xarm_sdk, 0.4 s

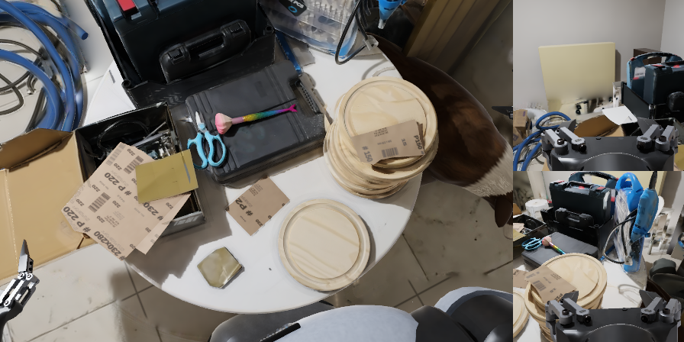R 295 -569 302, 71 40 -58, 50 -87 1, 90. L 418 330 307, 93 -25 -26, -26 -97 0, 90. Camera 129 13 1021, 29 -15 -94, -44 -90 0
right.set_servo_cartesian([294.7, -568.9, 301.8, 178.6, -54.4, 31.0])
right.set_gripper_position(850)
left.set_servo_cartesian([418.3, 330.3, 306.7, 179.1, -75.0, -14.0])
left.set_gripper_position(850)

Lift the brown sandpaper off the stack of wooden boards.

right.set_servo_cartesian([296.7, -551.1, 295.9, 177.5, -52.7, 37.8])
